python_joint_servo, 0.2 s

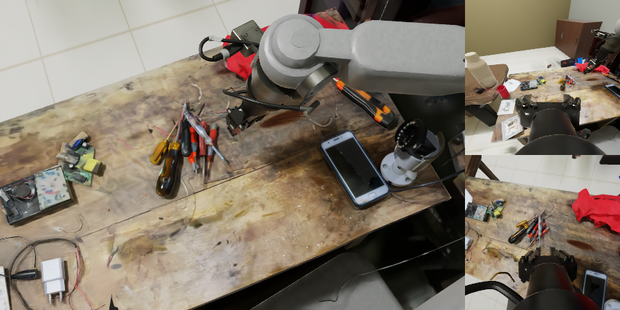R joints -16 58 -35 94 127 -41 70, 477 -41 114, 19 18 -97, 14 -98 -15, 24. L joints 119 -69 -69 -137 -26 30 30, 299 312 256, 77 -24 -59, -30 -95 -1, 88. Camera 129 172 941, 34 -20 -92, -50 -86 0
right.servo_j([-0.271, 1.017, -0.618, 1.643, 2.215, -0.723, 1.228])
right.gripper.move(0.024)
left.servo_j([2.084, -1.212, -1.197, -2.393, -0.448, 0.527, 0.530])
left.gripper.move(0.088)

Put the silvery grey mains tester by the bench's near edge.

right.servo_j([-0.127, 1.137, -0.758, 1.412, 2.315, -0.720, 1.183])
right.gripper.move(0.023)
